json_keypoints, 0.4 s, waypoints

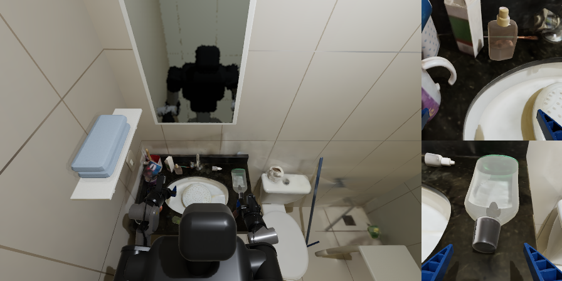R 355 -245 73, 84 9 -53, 11 -99 0, 70. L 438 215 95, 80 -13 -59, -15 -99 1, 101. Camera -77 -28 1114, 65 -2 -76, -1 -100 1
{"right": {"points": [253.5, -255.8, 136.3, 350.1, -200.6, 72.7, 359.5, -289.7, 72.9]}, "left": {"points": [341.8, 230.5, 165.5, 428.7, 155.6, 95.4, 447.0, 275.2, 94.7]}}

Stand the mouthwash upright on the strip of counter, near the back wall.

{"right": {"points": [230.8, -245.5, 120.5, 329.9, -190.9, 60.4, 338.4, -280.0, 60.2]}}
